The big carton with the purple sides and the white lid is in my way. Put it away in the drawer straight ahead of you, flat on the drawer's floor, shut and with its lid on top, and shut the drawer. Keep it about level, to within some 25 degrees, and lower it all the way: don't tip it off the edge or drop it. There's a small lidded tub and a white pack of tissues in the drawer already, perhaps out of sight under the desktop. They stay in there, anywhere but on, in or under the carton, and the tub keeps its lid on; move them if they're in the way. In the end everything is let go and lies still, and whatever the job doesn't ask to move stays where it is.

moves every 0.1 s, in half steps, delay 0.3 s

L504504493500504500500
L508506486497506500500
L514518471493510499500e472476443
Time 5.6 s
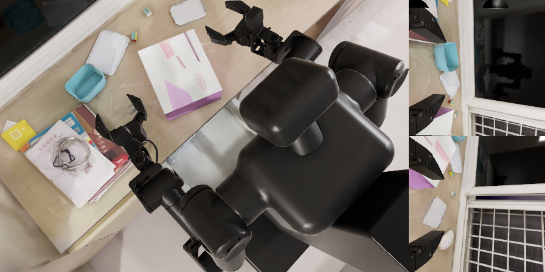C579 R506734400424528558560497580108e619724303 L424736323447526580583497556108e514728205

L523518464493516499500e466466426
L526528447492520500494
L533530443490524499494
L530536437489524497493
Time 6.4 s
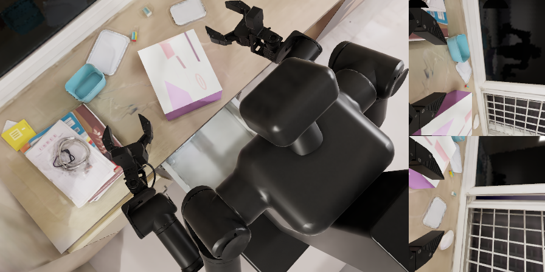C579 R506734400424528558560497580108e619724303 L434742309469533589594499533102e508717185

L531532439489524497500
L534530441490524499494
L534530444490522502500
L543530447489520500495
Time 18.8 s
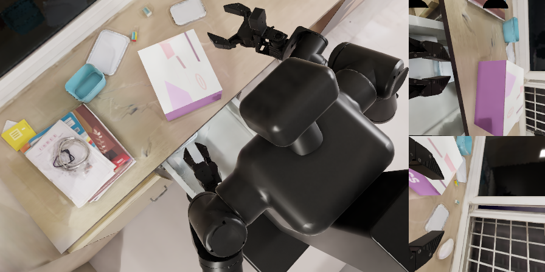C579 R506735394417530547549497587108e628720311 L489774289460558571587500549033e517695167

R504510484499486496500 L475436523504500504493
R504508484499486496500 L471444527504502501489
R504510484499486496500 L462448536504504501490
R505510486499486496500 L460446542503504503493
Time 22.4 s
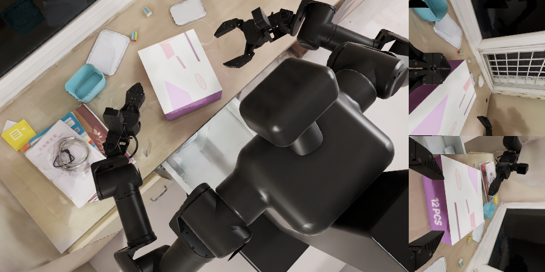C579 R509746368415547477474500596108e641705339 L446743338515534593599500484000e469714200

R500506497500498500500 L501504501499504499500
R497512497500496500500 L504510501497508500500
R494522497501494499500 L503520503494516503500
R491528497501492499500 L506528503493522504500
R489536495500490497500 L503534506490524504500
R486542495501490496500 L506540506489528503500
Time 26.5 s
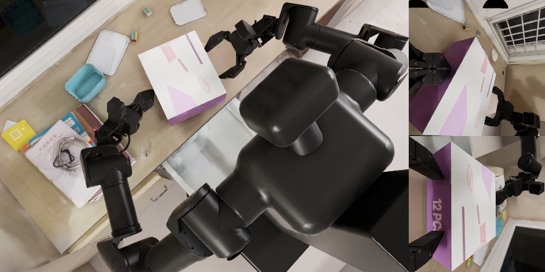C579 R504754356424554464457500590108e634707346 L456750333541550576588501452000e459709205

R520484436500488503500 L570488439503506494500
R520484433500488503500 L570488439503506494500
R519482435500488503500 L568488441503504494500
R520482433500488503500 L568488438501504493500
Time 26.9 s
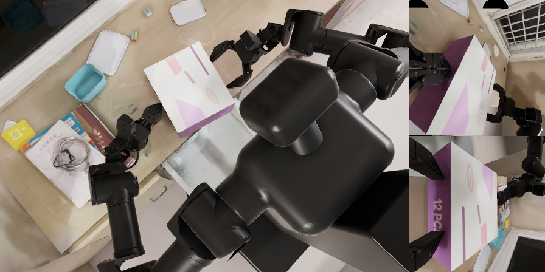C579 R510755347428557460451500587108e639703345 L464750320541550576588502452000e462702192

R519482432500488503500 L568488438501506493500
R519480432499488501500 L567488439503504494500e534462450
R519480432499488501500 L567486439503504494500e546468450
R519480432500488503500 L567484439503504494500
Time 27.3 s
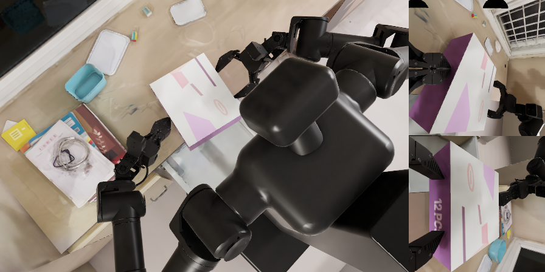C579 R516755337432559456446500584108e644699343 L471750308540551576588501453000e465693180

R520480430500490503500 L567482439503504494500
R518480429499490501500 L567482439503504494500
R519480432499488501500 L567482442503504494500
R519482432499490501500 L565482444503506494500
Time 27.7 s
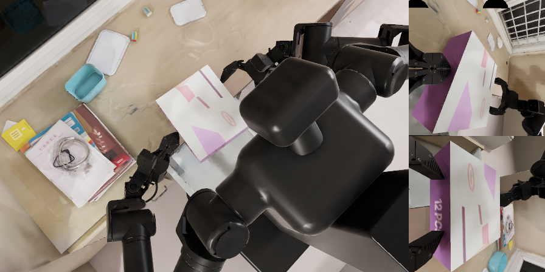C579 R522755327437562453441500580108e647695343 L478751295539551577589501454000e474686170

R520482430499490501500 L565480444503506494500
R521480426497492503500 L565480444503508494500
R523480425499494504500 L563482444506508494500
R524480423500496503500 L561482445504510496500
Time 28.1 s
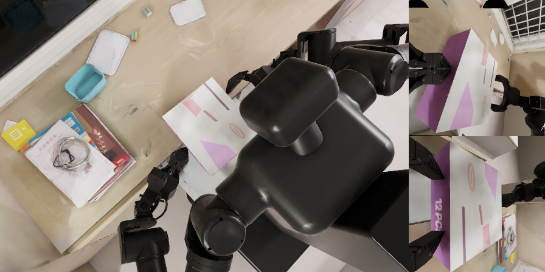C579 R527756317442565451436500577108e650690342 L486751282538552576589501455000e487680163

R524476420497496503500 L561486442503510494500
R520480425497496503500 L556490448501512496500
R517486428499496501500 L553496451499512496500
R509500442499498501500 L543510467494514500500e515488495
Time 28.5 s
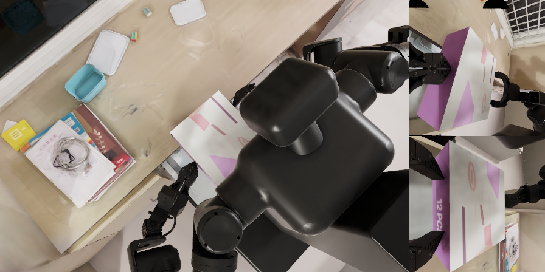C579 R534756306445568451433499574108e654686341 L493751269540552575588501452000e497674159

R503510450497498500500 L538524478492516503500
R497530469501498499500 L528532497490516507500
R491540478503500497500 L523542505487518510500
R487548485504500496500 L520544514487518510500
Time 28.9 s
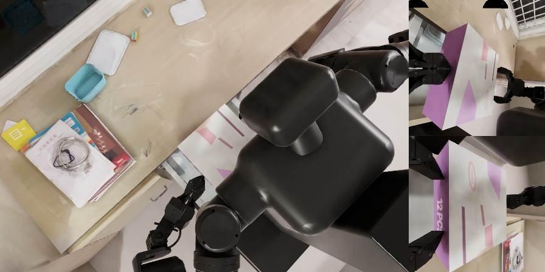C579 R540760296448571452432500573108e655685340 L499755259544557569584500446000e501670157

R486550486504500496500 L519546515486518509500
R486552486506500494500 L521546515486516512500
R486554486508500491500 L521546515485514513500
R487554485510500490500 L524546515485512513500
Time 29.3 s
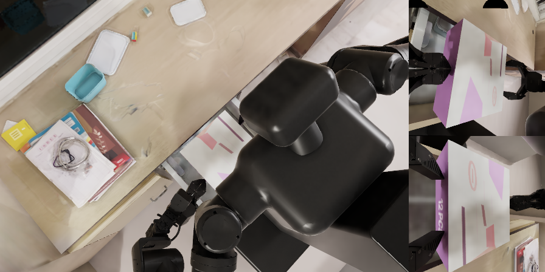C579 R541773295453577456432500573108e652692337 L500768257545570556578500437000e494673159

R486552486511500488500 L523546517486510514500
R487552485511500488500 L524546515486510512500
R483550483510498490500 L524544515486510512500
R483544483508498491500 L526538514487508510500
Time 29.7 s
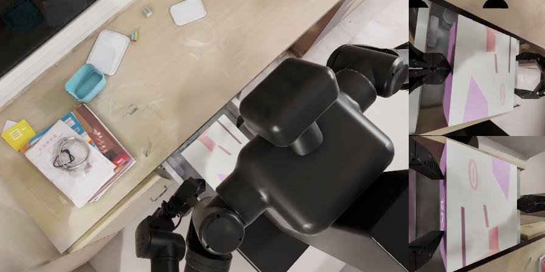C579 R542785296460584464432500573108e647701333 L499780257539582542573501432000e485678162

R483536483506498494500 L526532516492506506500
R486522483503498497500 L524520512496504501500
R487512485 L521510510499502499500
R493498487 L514498500
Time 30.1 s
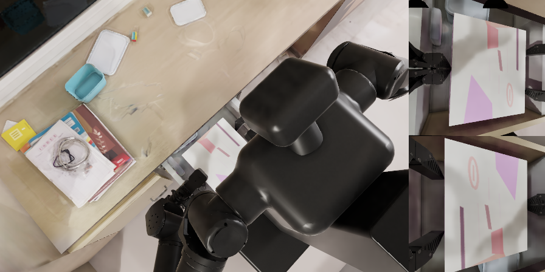C579 R543800297472592474432500573108e639710329 L499793257528592527569500428000e478686169

R498488493 L507492490
R506470500 L508476477507496493500
R510456510 L506462467510490493500
R512444511497502503500 L512450453511484488500
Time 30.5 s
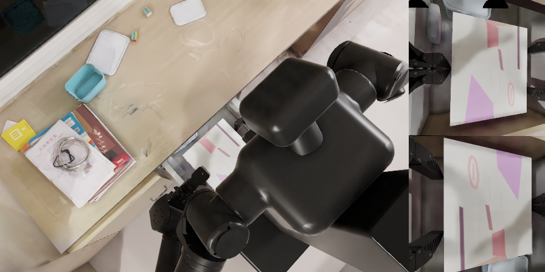C579 R543803297473593475432500573108e637712329 L499796257527593525569500427000e478688170

R507436507496502504500 L520440447514480486500
R504436504496500504500 L523440442517478486500
R503438503496500504500 L526442442518476484500
R501448501 L519456443515476487500
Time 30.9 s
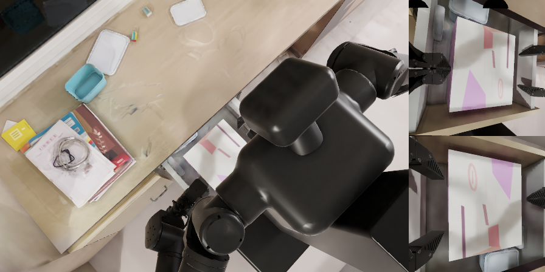C579 R545794298471592473432500573108e641707332 L502786252532588536575501434000e482676163

R500458500497500503500 L515464453514480488500
R500472500e514486497 L511476466508486491500
R501482501e513490493 L505486474504490496500
R499490499 L503492489503496497500
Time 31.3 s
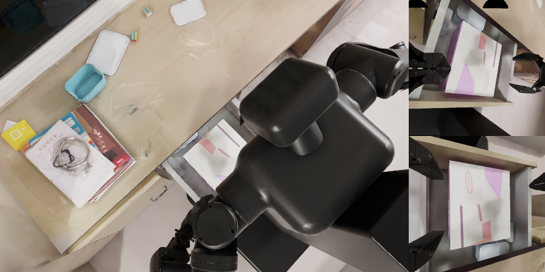C579 R545784299469591471432500573108e644704334 L507776243533579552584501445000e498662157

R496494499 L500500494
R499496499
R499496499
hold
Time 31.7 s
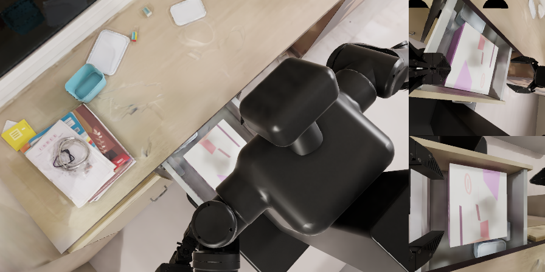C579 R546780299469590471431500573108e645702334 L509772238533574558587500451000e502657156

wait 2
L506500494500496500500
L511500488503494500500
L526500475504490499500
L535502467504488496500
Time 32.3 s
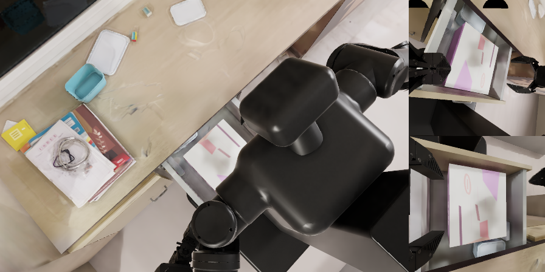C579 R546779299469590470432500573108e645702334 L509772238533574559588500452000e503657156

L547502457506484494500
L551502452507482496500
L556504448506480494500
L554504449507480496500
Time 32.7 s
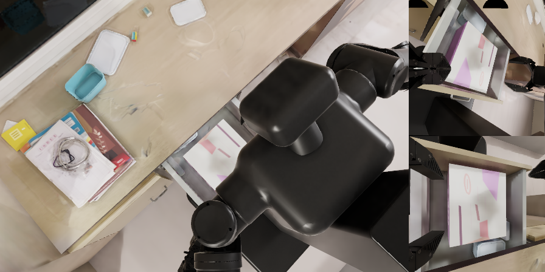C579 R546779299468590470432500573108e645702334 L513771234529571564591501458000e508656156

L550514459507482496500
L543526467507482496500
L534540482506484497500
L530554490503486497500
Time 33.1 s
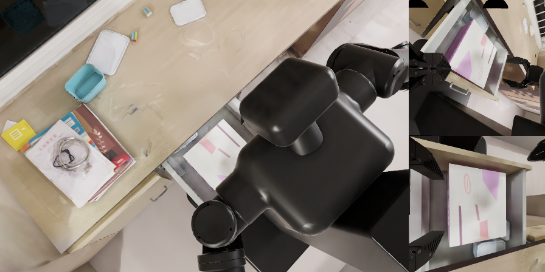C579 R546779299468590470432500573108e645702334 L524772225521566572596501471000e516656157

L513554507504486499500
L503556514504488499500
L486544529506488500500
L474534536506488500500
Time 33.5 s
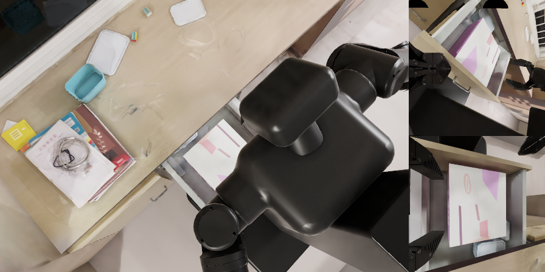C579 R546779299468590470432500573108e645702334 L530780221514563576598500482000e522666158

L465520544506492500500
L454510550506492500500
L439500563507490501500
L435496565507490504500
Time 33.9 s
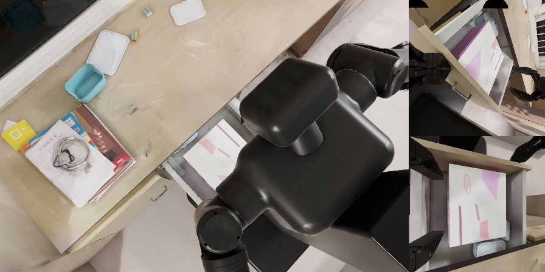C579 R546779299468590470432500573108e645702334 L528789226510561579599499489000e524677161

L439496561506492503500
L446496556504492501500
L446496556506492503500
L444494558506492503500
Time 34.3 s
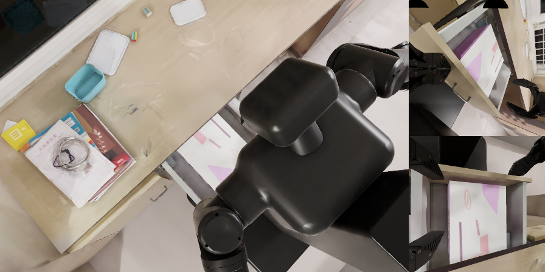C579 R546779299468590470432500573108e645702334 L518790236505559581600499495000e523680161

L442494560506492503500
L440494559506492503500
L442494558506492503500
L442494558506492503500
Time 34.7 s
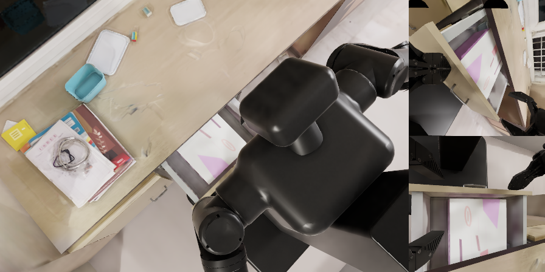C579 R546779299468590470432500573108e645702334 L508790246501557582600499499000e522683162

L442494558507492501500
L442492558507492501500
L442492558506492503500
L443492559506492503500
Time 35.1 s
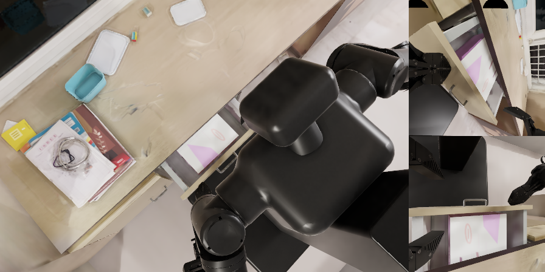C579 R546779299468590470432500573108e645702334 L498790257497555583600499504000e520688164

L444492558506492503500
L444492558506492503500
L450492552504494501500
L453492549504494501500
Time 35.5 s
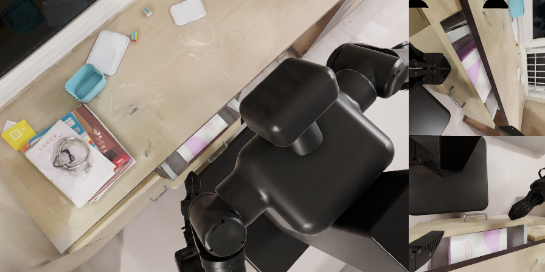C579 R546779299468590470432500573108e645702334 L489790266493553584600499508000e518693166

L464494540504494501500
L470494535504494501500
L481494523
L486494517e489504503
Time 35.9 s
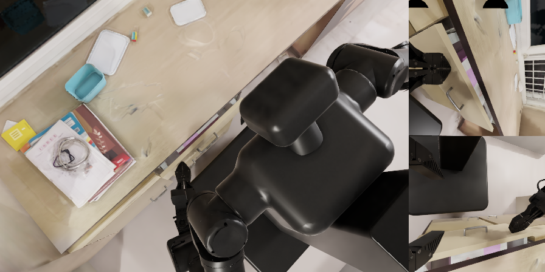C579 R546779299468590470432500573108e645702334 L479790276489551585599499513000e516700170

L500482500
L507468487
L516460474
L525462466
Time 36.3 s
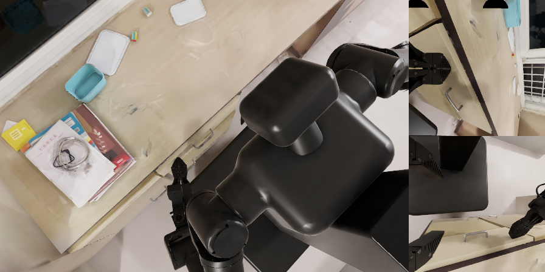C579 R546779299468590470432500573108e645702334 L476789279487550585599499515000e515701170

L522468471
L518474478
L508486489
L503496497
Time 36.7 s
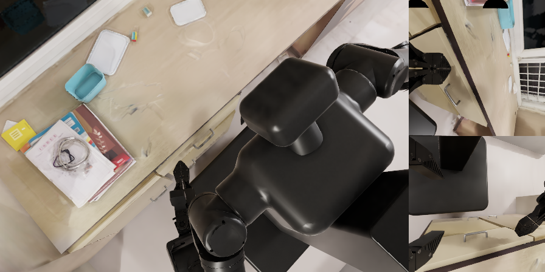C579 R546779299468590470432500573108e645702334 L479782275487550586599500515000e517694166

L500498500
hold
hold
hold
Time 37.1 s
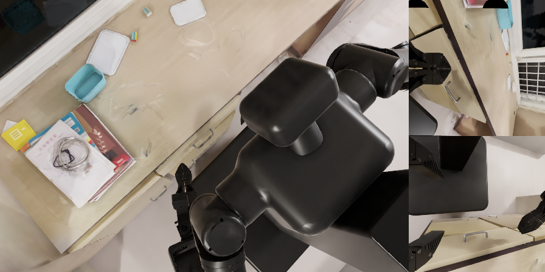C579 R546779299468590470432500573108e645702334 L481779273487550586599500515000e518691165

L500496497500500500514
L501494493500500500510
L501488487500500500534
L503484483500500500528
L504480479500500500540
L504478476500500500540
L504480476500500500540
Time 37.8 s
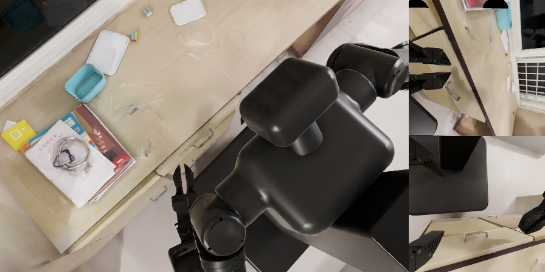C579 R546779299468590470432500573108e645702334 L481777271487550586599500515022e518688164

L504482479500500500540
L503486486499500499540
L501490490499500499530
L501496496500500500517
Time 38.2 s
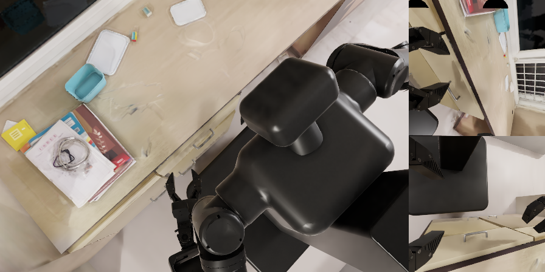C579 R546779299468590470432500573108e645702334 L481773266486550586599500516072e519683162

L501500499500500500507
hold
hold
hold
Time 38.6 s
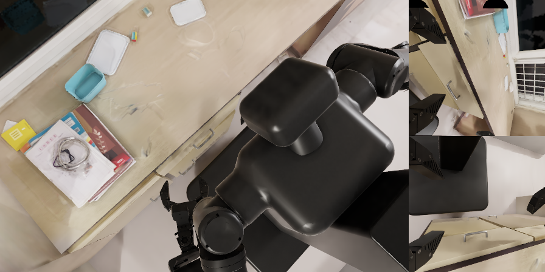C579 R546779299468590470432500573108e645702334 L481771265486550586599500516107e519681161

hold
hold
hold
hold
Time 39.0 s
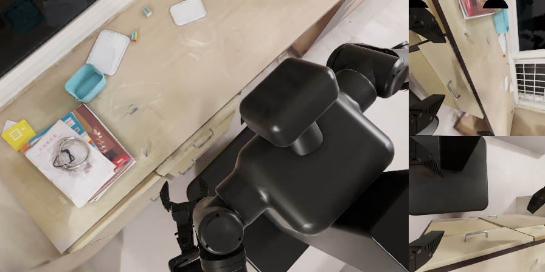C579 R546779299468590470432500573108e645702334 L481771265486550586599500516108e519681161

hold
hold
hold
hold
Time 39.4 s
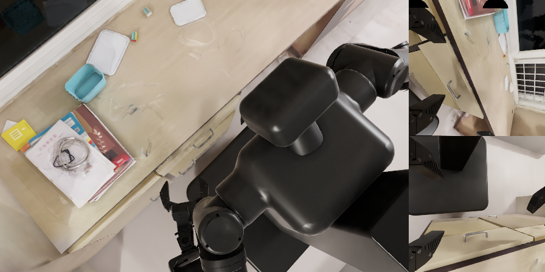C579 R546779299468590470432500573108e645702334 L481771265486550585599500516108e519681161

hold
hold
hold
hold
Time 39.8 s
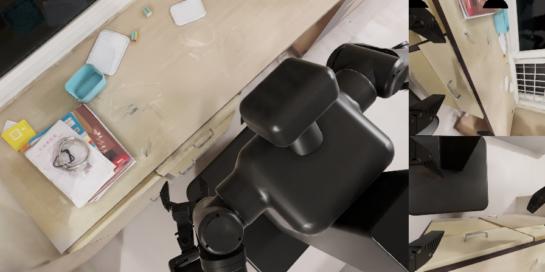C579 R546779299468590470432500573108e645702334 L481771265486550585599500516108e519681161

done
